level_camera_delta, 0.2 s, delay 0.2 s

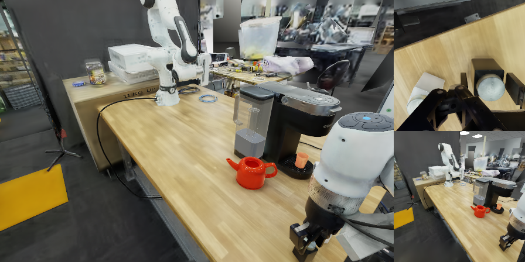R 267 483 266, 0 100 -1, -95 0 -31, 51. Camera 536, -1 50 87, 100 2 0

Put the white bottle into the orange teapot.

R534445525501512500499
